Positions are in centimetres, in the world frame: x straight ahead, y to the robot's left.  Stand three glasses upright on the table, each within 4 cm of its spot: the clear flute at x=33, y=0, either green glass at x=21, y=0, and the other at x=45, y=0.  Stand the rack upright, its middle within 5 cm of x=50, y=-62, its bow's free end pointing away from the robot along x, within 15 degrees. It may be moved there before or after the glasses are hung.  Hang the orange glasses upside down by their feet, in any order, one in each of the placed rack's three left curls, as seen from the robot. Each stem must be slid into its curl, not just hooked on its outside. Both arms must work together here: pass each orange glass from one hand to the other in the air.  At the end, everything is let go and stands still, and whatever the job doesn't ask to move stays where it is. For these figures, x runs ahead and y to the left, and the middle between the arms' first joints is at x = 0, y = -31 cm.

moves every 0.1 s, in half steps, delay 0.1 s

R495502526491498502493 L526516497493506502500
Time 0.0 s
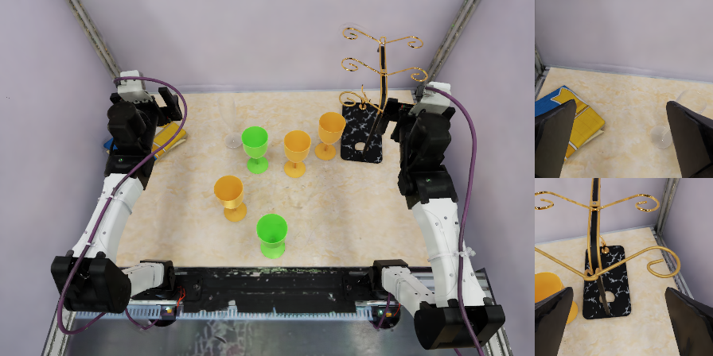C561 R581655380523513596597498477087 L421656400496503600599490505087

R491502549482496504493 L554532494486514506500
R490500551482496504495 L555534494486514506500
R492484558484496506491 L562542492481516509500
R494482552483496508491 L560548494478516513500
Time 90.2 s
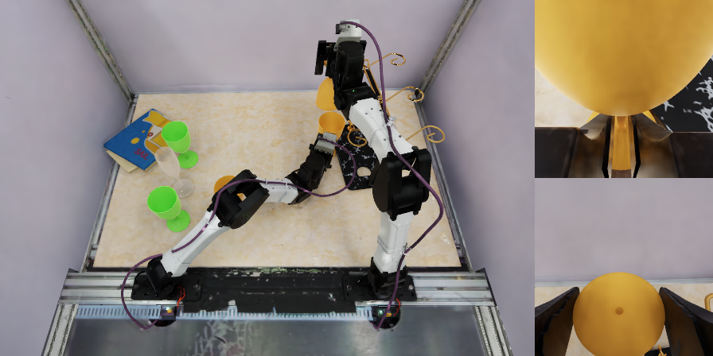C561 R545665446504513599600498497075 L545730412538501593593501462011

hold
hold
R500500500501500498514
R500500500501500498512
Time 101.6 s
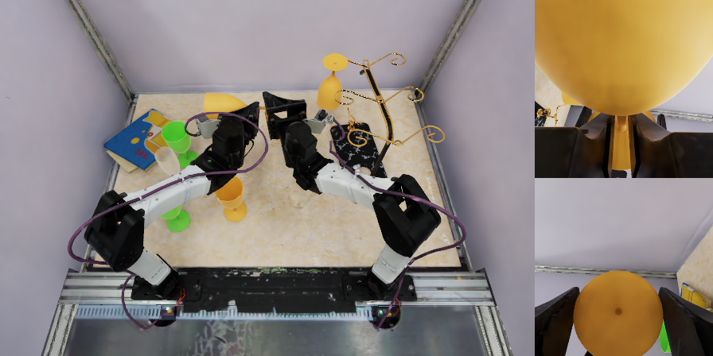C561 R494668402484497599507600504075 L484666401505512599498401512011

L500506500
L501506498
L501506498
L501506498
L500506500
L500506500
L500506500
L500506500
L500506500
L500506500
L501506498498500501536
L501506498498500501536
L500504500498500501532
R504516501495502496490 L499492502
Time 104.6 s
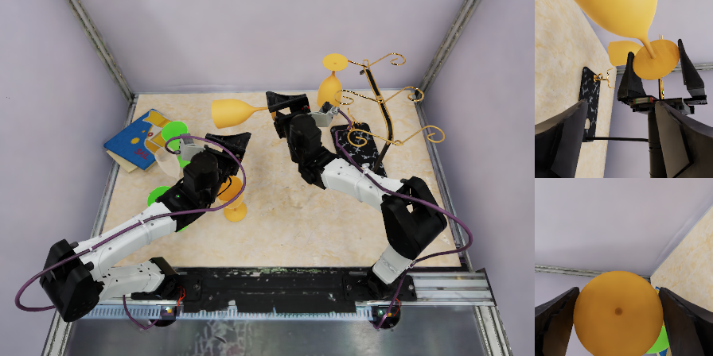C561 R499668405485504599527596500075 L476673374523518596532406510066

R543476516498500437490 L475504456506536547500
R544480512497500437490 L476506458505536549500
R547478509497500435490 L476502460506536547500
R549472501497498437490 L478496461508538548506
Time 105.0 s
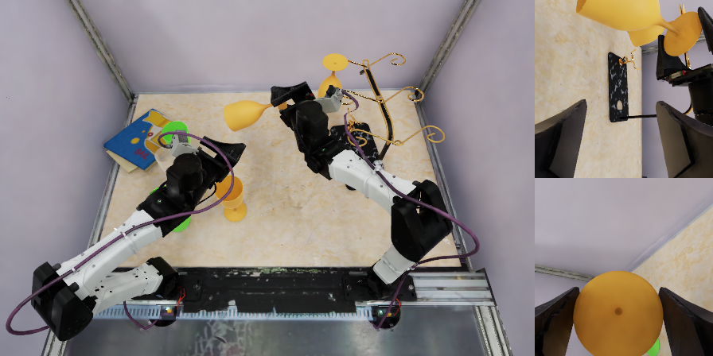C561 R505666407487510599552585498075 L471675368533524591554416503067

R551468497498498437490 L477486463510538546506
R553466489498500437490 L479474463513538543507
R554466486498500437490 L481468464514540541500
R557466482497500437490 L483472464514540541500
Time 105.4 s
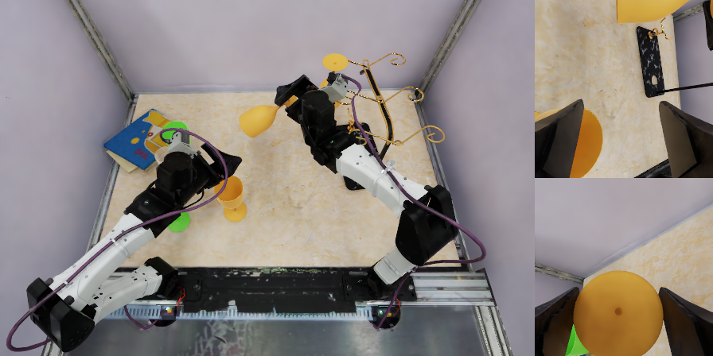C561 R511664406489515598573568498075 L467680362540535584572431494073

R562466480497502435490 L483478464513538543500
R568466477497504435490 L487482465513538543500
R573470474499504435490 L485486465514538541500
R581476468499504435490 L484488469516538542506
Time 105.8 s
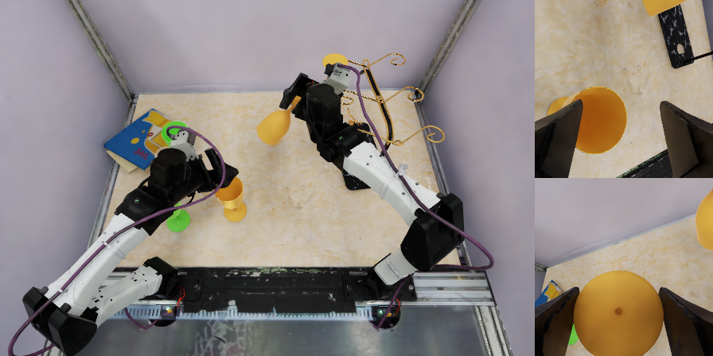C561 R517661403491520598589545499075 L464683356546545576583448480074

R589480464499502435490 L483490471516538542506
R594486461498502439490 L487490472516536540507
R587498462497500443490 L490488476515534535500
R572516470494502453490 L494484484515528527500
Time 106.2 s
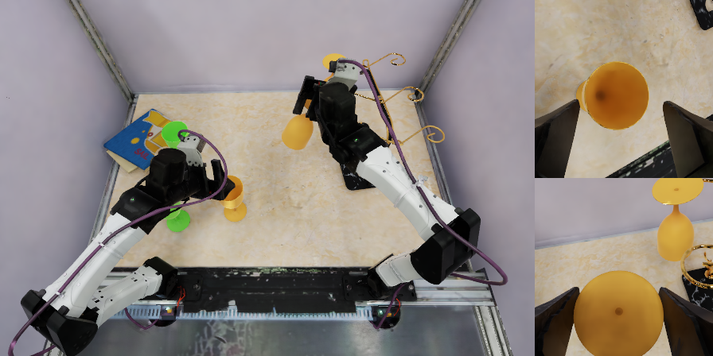C561 R527656397495520598598521500075 L461687351547555569588468466081

R558528478493500459490 L496488484515528527500
R545532485491500464490 L500490485513528526500
R539530488494500469490 L503486488515526523500
R527522491496500478490 L502484492513522520500
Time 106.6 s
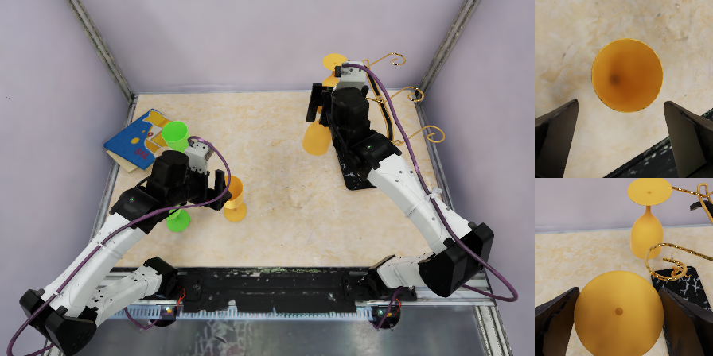C561 R535656393498522598600505501075 L459691347546563563587482454082

R520514495498500485490 L501480496514518516500
R514510502496502491490 L500478500514516516500
R512512503498502493490 L501478502515514514500
R512512503498502493490 L499478504515514514505
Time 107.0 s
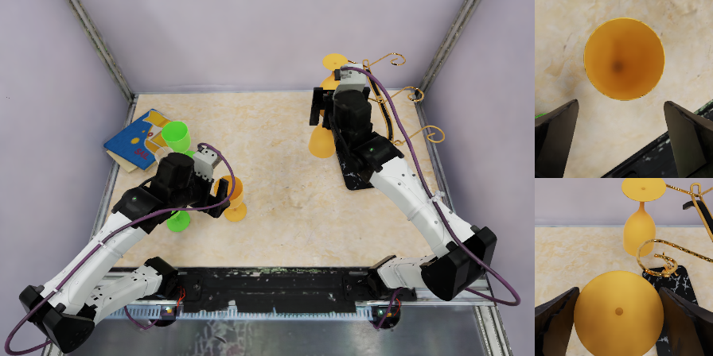C561 R536657392499523597600500501075 L458694344546568558583490445082

R512510503498502493490 L499478504515514514505
R510510503498502493490 L500474508514510508500
R506508502 L503470511515506504500
R502508501 L505466514515502500500
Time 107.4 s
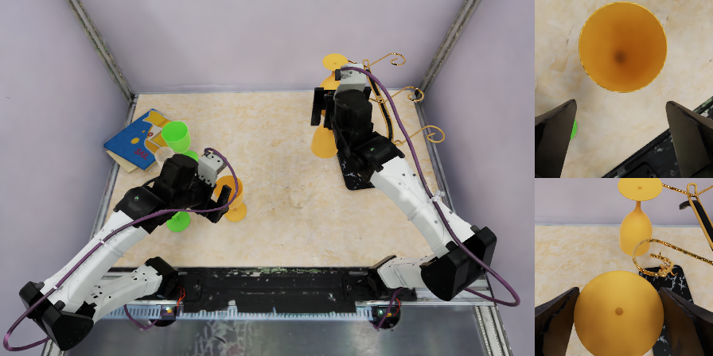C561 R537657392499523597600498501075 L457696342544571555579497439086

R502508501 L506464516514500495500
R502506501 L506464516514498495500
L508462517514498494500
L508466517512498495500
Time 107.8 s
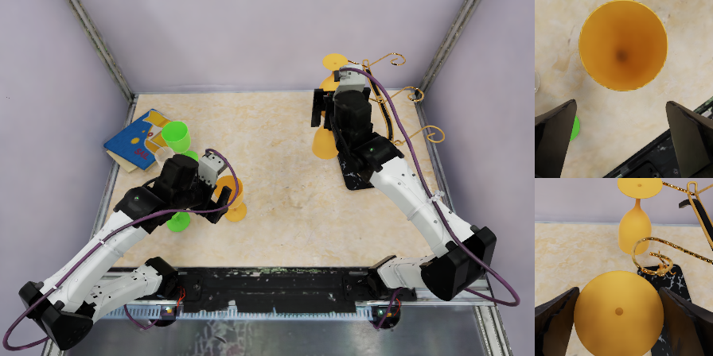C561 R537658392500524597600497501075 L457695342543571555579499439086

L507476512510500494500
L506484510507500496500
L505492505
L503494503
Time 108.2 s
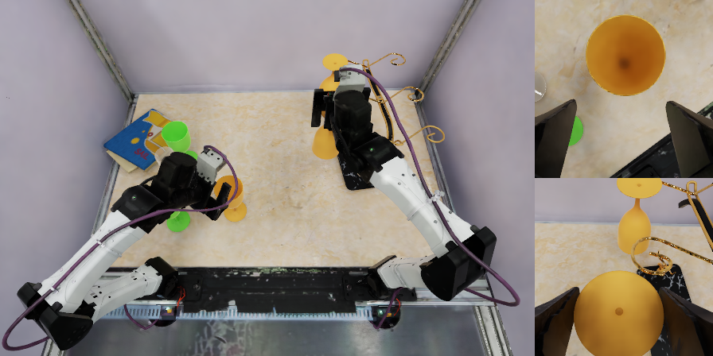C561 R538658392500524597600497501075 L458692344544569558579500439086

L501496502
hold
hold
hold
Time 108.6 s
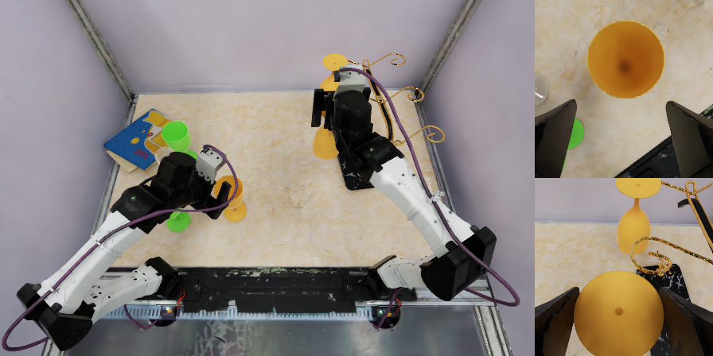C561 R538658392500524597600497501075 L458691344545567559579501439086

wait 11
R514498508 L504510501
R531496517 L509518505
R544494522 L512528508
R542492522 L516538509
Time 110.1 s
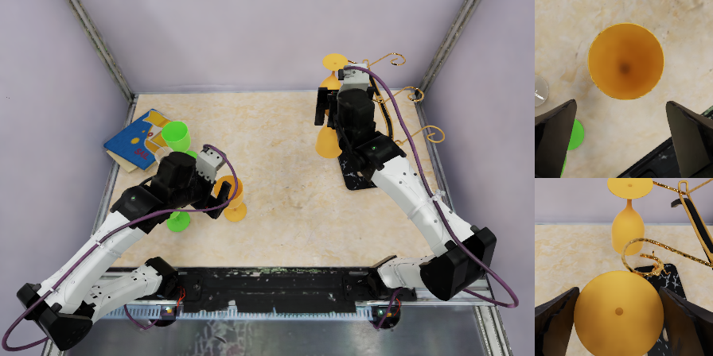C561 R542659394503524597600497498075 L458691345545566560579501439086

R533488522502492501490 L518544511
R530486521502490501490 L519542514
R529482522502490501490 L519536515
R529480524504488501490 L516534517
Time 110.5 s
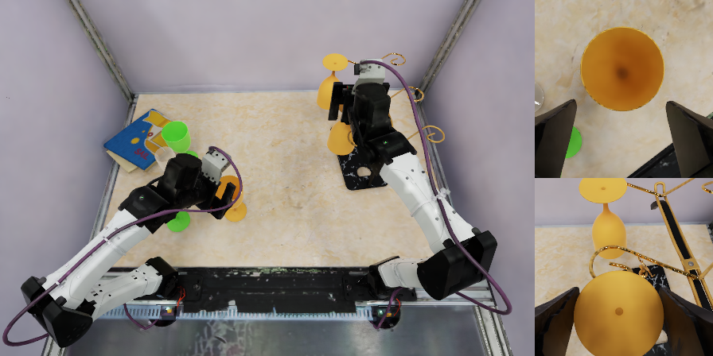C561 R551659397505525597600497495075 L461695346546567559578501438086

R524476527504488501490 L516534517
R519470528506488502490 L514534516
R512464532508488502490 L514534516
R506464533508488502490 L514534516
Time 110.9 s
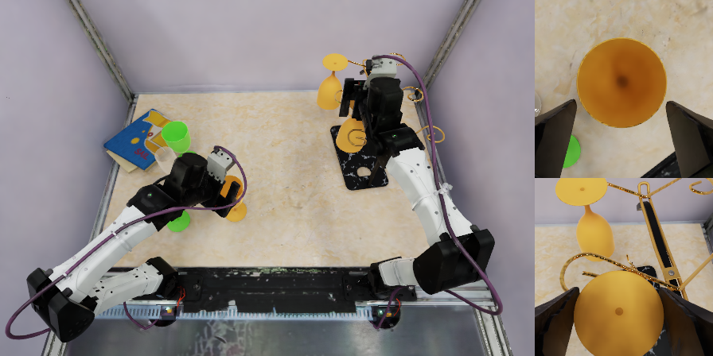C561 R558661401505527596600497495075 L463698349546566559578501438086

R501466535508490502490 L514534516
R498466539510490503490 L514536516
R491466539510490503490 L514536516
R487464540510490501490 L514536516
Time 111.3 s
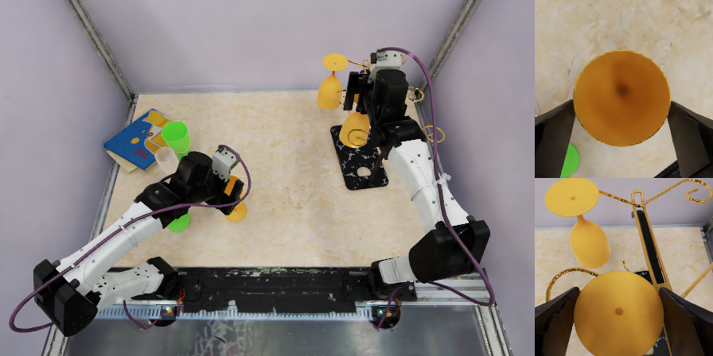C561 R561661406505529596600497496075 L465701351546566559578501438086

R479460540512492501490 L514534516
R475456539512492501490 L513534514
R470456533514492502490 L511532511
R465456528514492502490 L509532511
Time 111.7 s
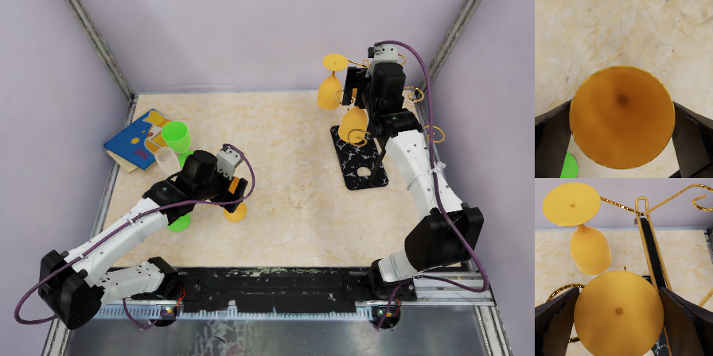C561 R560662411504530595600497497075 L467703354546566559578501438086

R463458523514494502490 L507528506
R459456522514494502490 L504524501
R457456521514496502490 L501520498
R460456518514496502490 L499520496496496501500
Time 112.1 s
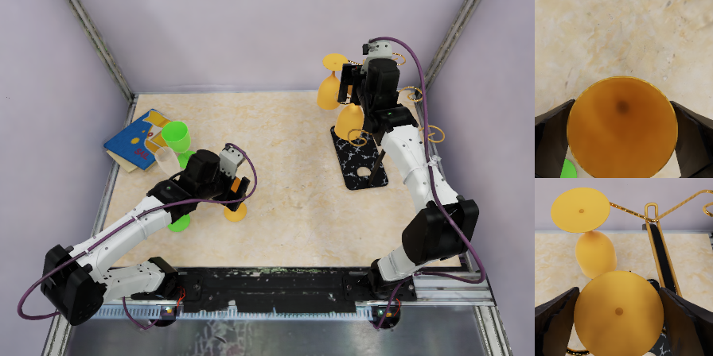C561 R557662414502530595600497499075 L468704355546566560578501438086

R462454517514498504490 L499520496495496503500
R463454515514498504490 L497522495495496503500
R461454512514498504490 L497520495495498503500
R460458510514498504490 L497514495
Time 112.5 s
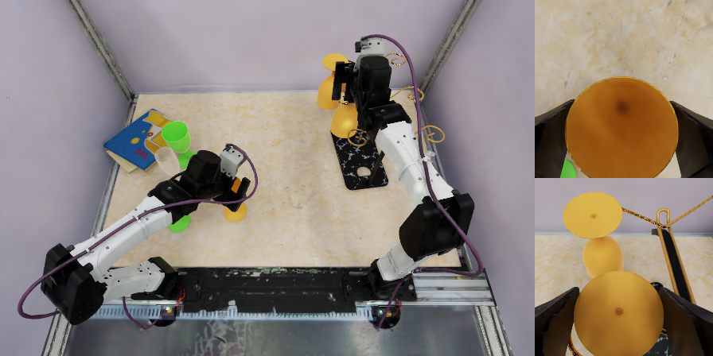C561 R553662416502529596600496499075 L468706355545566559579502438086

R461460506514498504490 L501506498
R461460506513498506490
R462458504513498506490
R462456502513498506490
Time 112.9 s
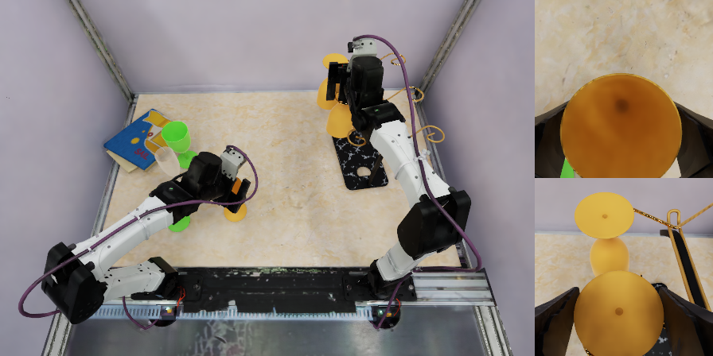C561 R549662416502530596600495499075 L468707355545567559579501439086

R462458496513498506490
R463460492512498508490
R468462487512500508490
R474462482512500508490
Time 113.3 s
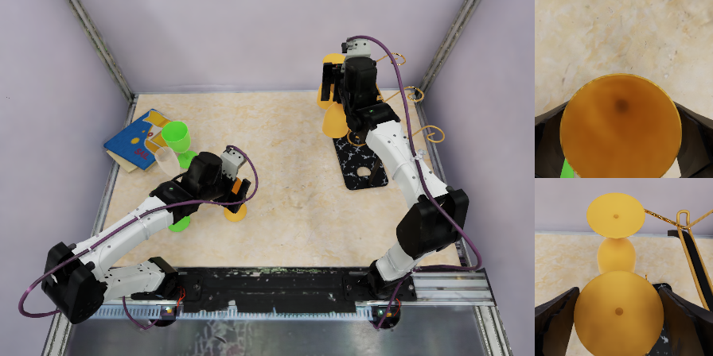C561 R546662415502529596600494500075 L468707355545567559579501439086

R481464478512500508490
R485464473511498507490
R491466466511498507490
R492462462512498508490
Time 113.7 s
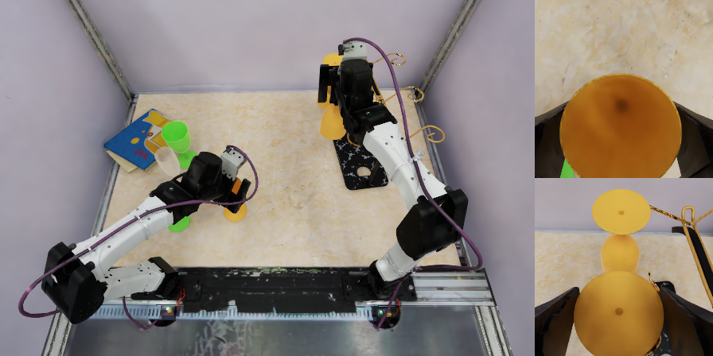C561 R544662414502529596600494499075 L468707355545567559579501439086

R496464462512498508490
R497466466512498508490
R501468473512498508490
R506472479512498508490
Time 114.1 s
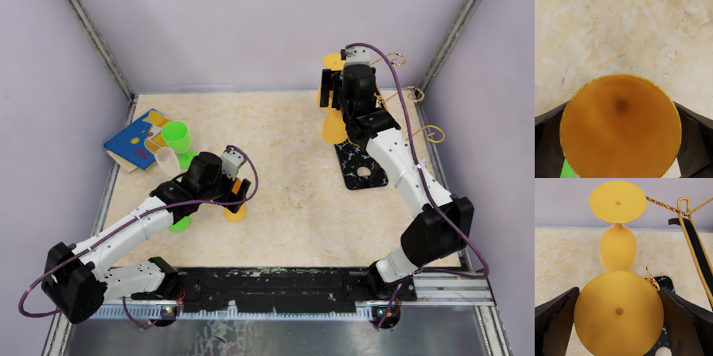C561 R545662410503529596600494499075 L468707355545567559579501439086

R509476484512498508490
R509478488512496508490
R510478492512496508490
R508476494512496508490
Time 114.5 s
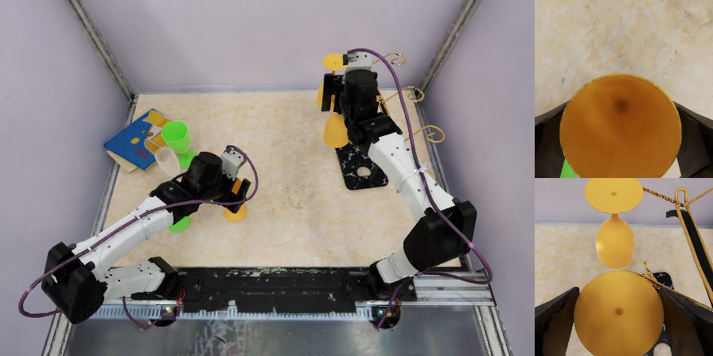C561 R547665409503530595600494498075 L468707355545567559579501439086

R502474494515494506490
R499474496515494506490
R501478496513494506490
R503482497511494505490
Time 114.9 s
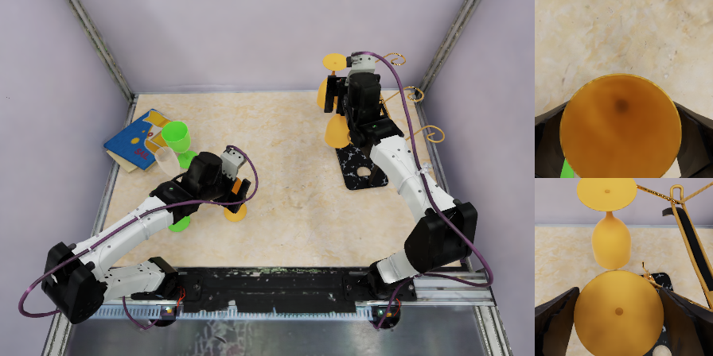C561 R549666409503528596600495498075 L468707355545567559579501439086

R499484496509494505490
R499484496509496505490
R499484496507496504490
R499484496508498502490
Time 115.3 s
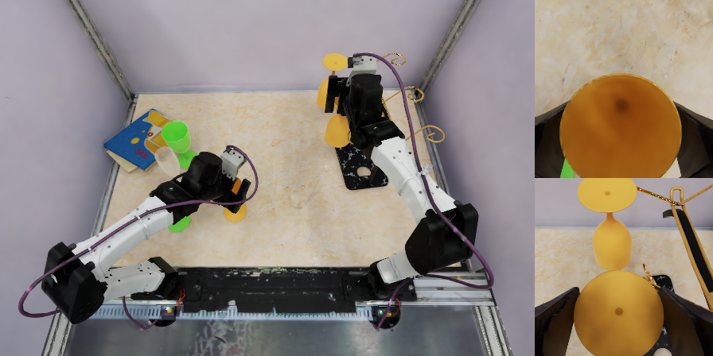C561 R549666409502527596600496499075 L468707355545567559579501439086

R499484496508496502490
R499484496508498502490
R499484496506498502490
R499484498
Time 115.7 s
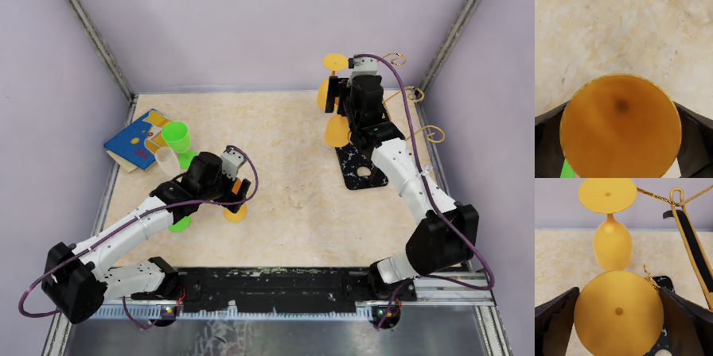C561 R549666409502526597600497499075 L468707355545567559579501439086

R499484498
R499486498
R499486498
R498490499
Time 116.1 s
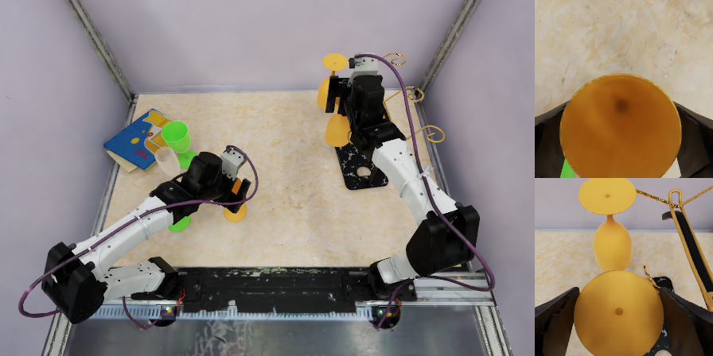C561 R549665408501525597600497499075 L468707355545567559579501439086

R498494501
hold
hold
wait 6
R498498501500498500514 L500498500500500500485
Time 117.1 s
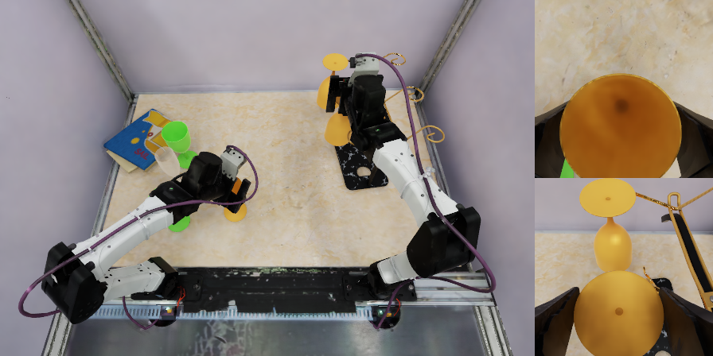C561 R549664408501524597600497500075 L468707355545567559579501439086

R498498501500498500512 L500498500500500500485
R498498501500500500511 L500498500500500500489
L500500500500500500491
L500500500500500500491
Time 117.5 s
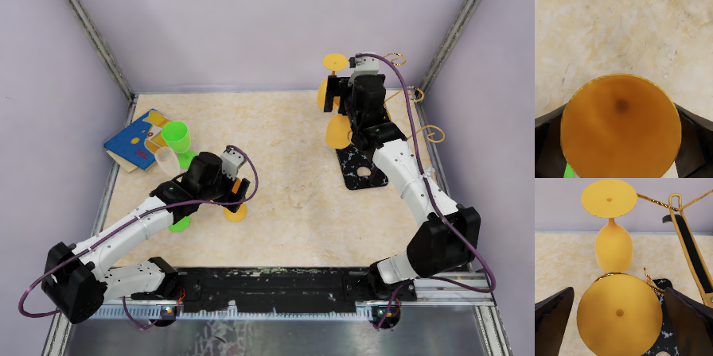C561 R549664408501524597600497500086 L468707355545567559579501439081

L500500500500500500491
R502504501
R502506501
R502506501
R502506501
R502506501
R502506501
R502506501
R502506501
R502506501
R500506500
R500504500
R500504500
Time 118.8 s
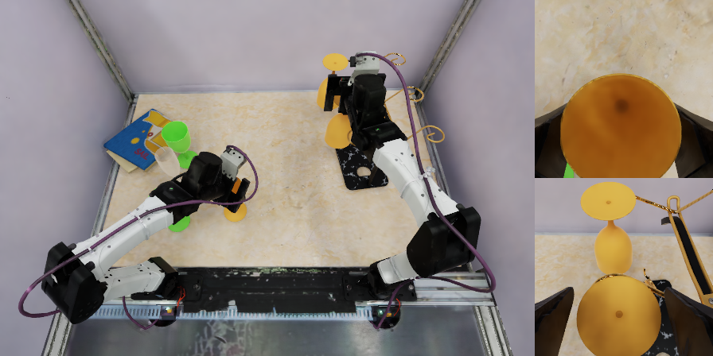C561 R549663409501524597600497500086 L468707355545567559579501439081

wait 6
R499480487 L498470508497498495490
R499462475 L496440515496496491490
R491450471501500504500 L492420537491492479490
R483444464504498507500 L489412555488488468490
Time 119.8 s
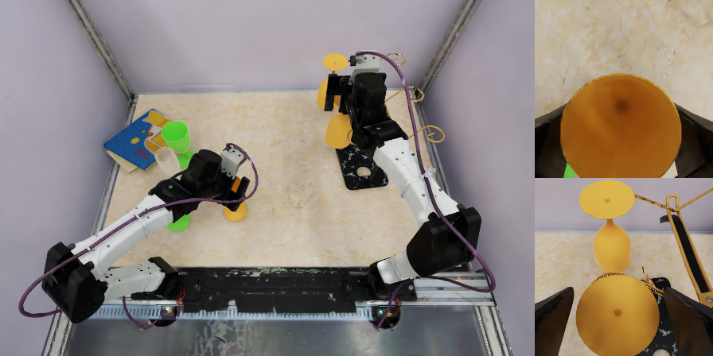C561 R550662408502525597600497499086 L468704356545567559579500439081

R478448465504498509500 L487436548486490469490
R456456471505498520500 L491450539480492468490
R435460480506500531500 L497450532478496465490
R423468487507500535500 L498444537481494464490
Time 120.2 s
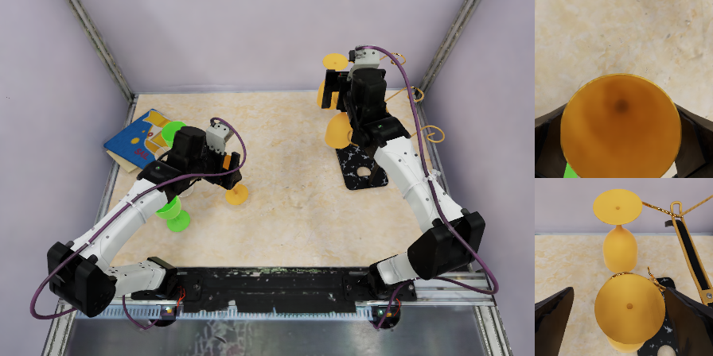C561 R545657405499524597600501500086 L465694365549563560583486446081

R413478493505502543500 L494434546482492458490
R413488501504504547500 L494430546480492451490
R435496503504504538500 L495444532484496460490
R448496502505506543500 L495442532482494458490
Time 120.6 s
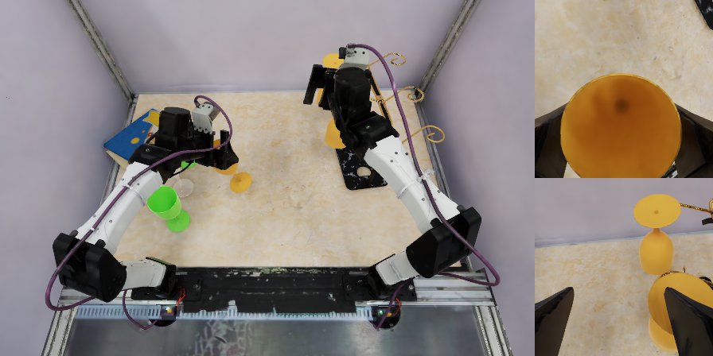C561 R532654404494522597598518502086 L463686374556558559583468453081

R458486501510506548500 L495440532482496454490
R468488497511508557500 L490430543479492447490
R469498493511506559500 L482426551478490442490
R475512491508506560500 L489426549479490440490
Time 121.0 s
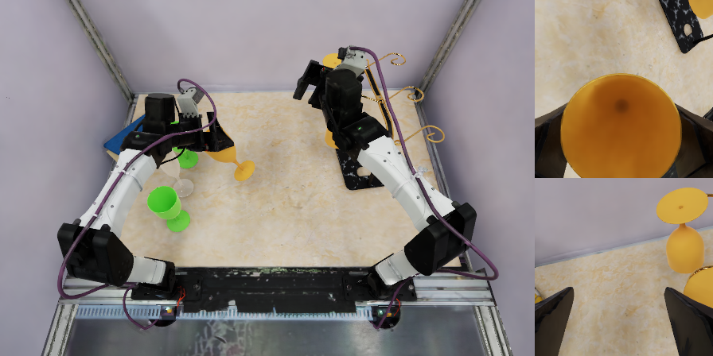C561 R526652404493518598593537500086 L460680381562552558577449463081

R481508486508504560500 L493424548481492439490
R479492484512504563500 L495424548483490439490
R476482481516504564500 L496426546484490438490
R470482481515504566500 L498430547486490438490
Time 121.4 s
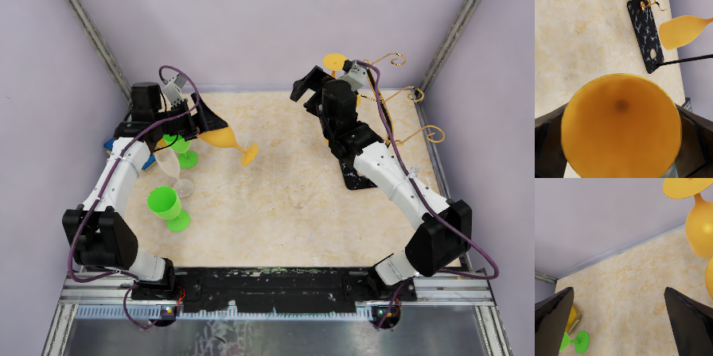C561 R523657405493516598581559497086 L458674390569542559564427476081

R467488483516504564500 L498432545486490438490
R462494488514504564500 L501440544485488440490
R461498491514504564500 L501450542483488439490
R454502496514504564500 L500464539483488441490
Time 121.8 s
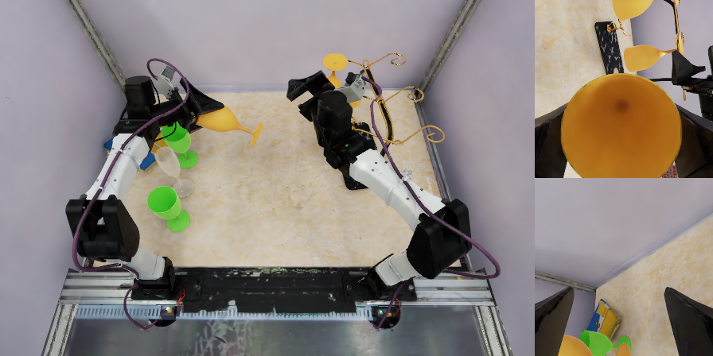C561 R517657404491508599562579499086 L458667397574527562544411487081

R448514502512502563500 L498474539481486441490
R442528507508502560500 L496478538480486445490
R446534506506502555500 L492474535485488450490
R458526501506502545500 L492474529490490460490
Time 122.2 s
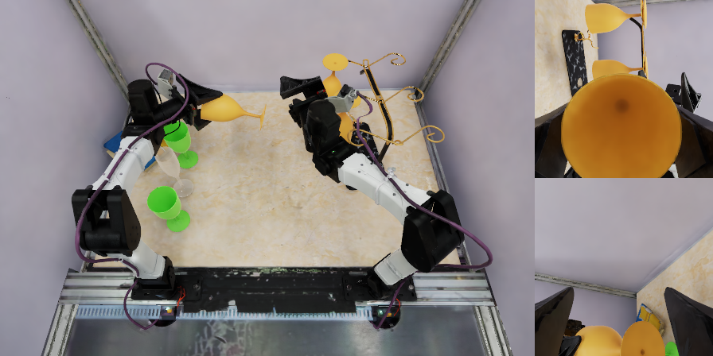C561 R509657405492501600537593502086 L459665403575515565520402499081

R469518498506502539500 L490478522494490469490
R476514498508502533500 L489484516494492478490
R478518498505500528500 L490488514496492484490
R478524496504500524500 L491494512495492486490
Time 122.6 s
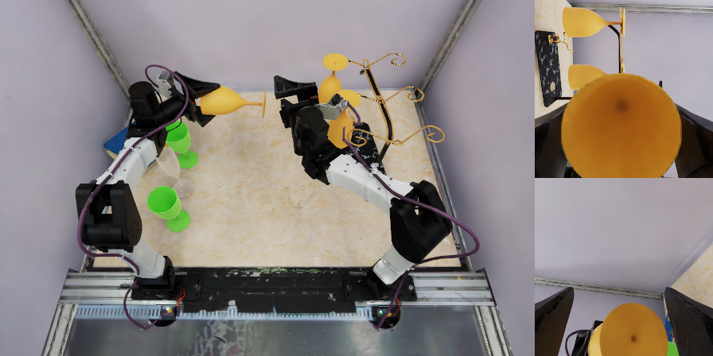C561 R503658406493496600520598505086 L460661406575507566506400504081

R481526495501498519500 L491500512496494491490
R481524493500498516500 L491504510496494493490
R481526493500498516500 L490508508497494495490
R479528494500498516500 L490508506499496498490
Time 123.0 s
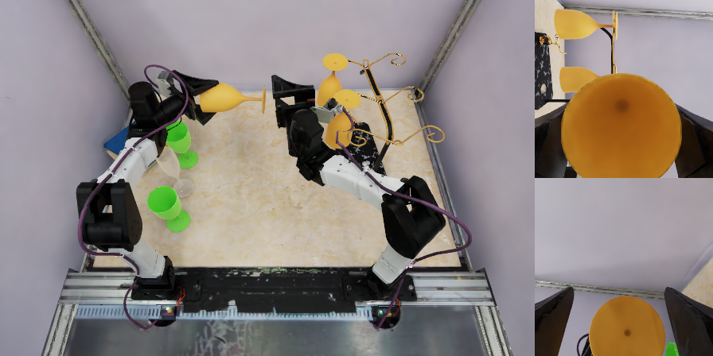C561 R501658407494493600510599507086 L459660407574505567502400505081

R483528493499498512500 L490508506
R489524493498498506500 L491506504
R494518492 L493508504
R496516491 L493508504
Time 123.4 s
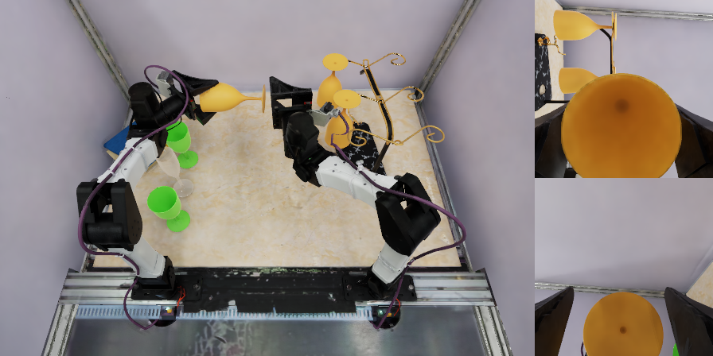C561 R499660407495493600505600507086 L459660407574504568501400505081

R494516492 L495504505
R494518492 L495502503
R494520492 L496500501
R496520493 L496498501
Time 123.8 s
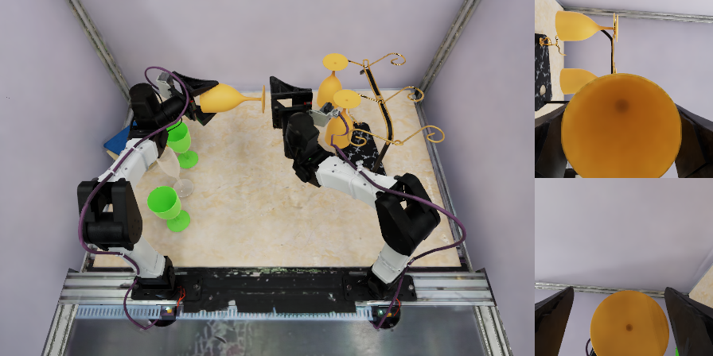C561 R499660407495493600504600508086 L459661407573504568501400506081

R497512495
hold
hold
hold
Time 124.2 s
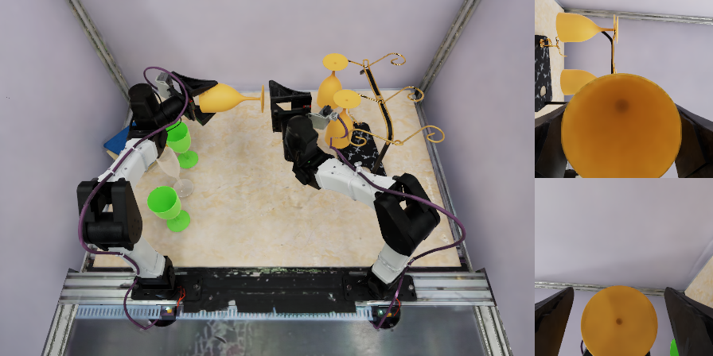C561 R498662406494494600505600507086 L458661407573504568501400506081

R500500500 L511498499
R502500501 L521498499
R501500502 L530498498
L532498498
R503500503 L536498495
R505500504 L534498497
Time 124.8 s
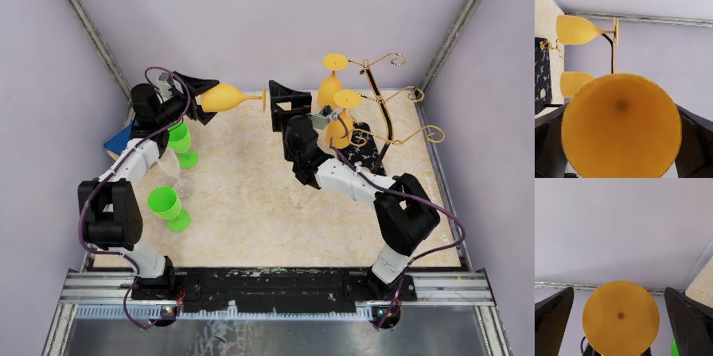C561 R498662406494494600505600507086 L460661408572505569501400506081

R505500504 L532498496
R505500504 L530498498
R505500504 L528498497
R503502503 L521498498
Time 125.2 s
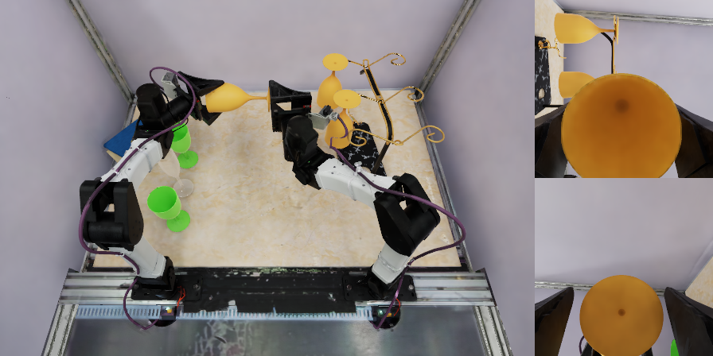C561 R498662406494494600505600507086 L463661408572505569501400506081

L517498498
L515498498
L516498496
L513498497
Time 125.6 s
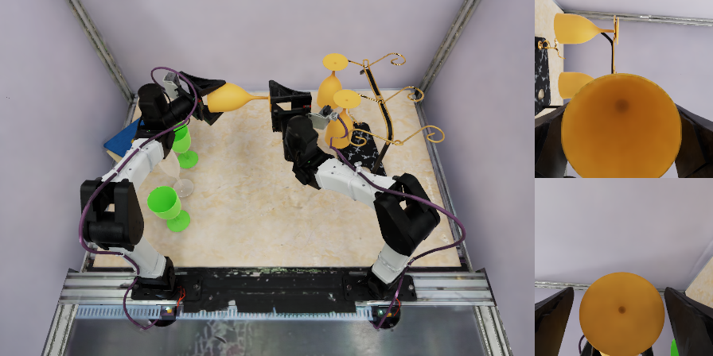C561 R498662406494494600505600507086 L464661408572505570501400506081

L509498498
L504498501
L500496500
L500494500
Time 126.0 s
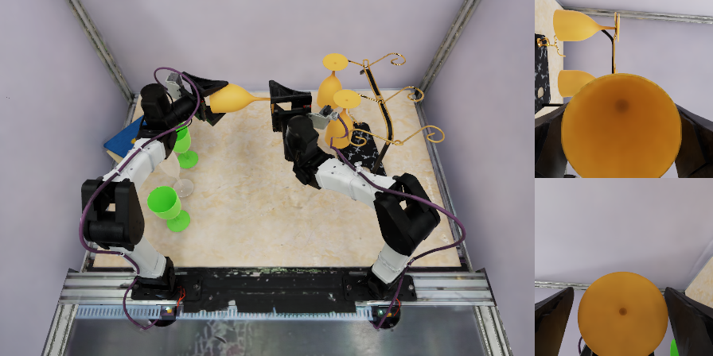C561 R498662406494494600505600507086 L465662407572505569501400506081

L500494500
L500494500
L500494500
L500494500
L500494500
L500494500
L500494500
L500494500
L500494500
L500494500
L500494500
L500496500
L500496500
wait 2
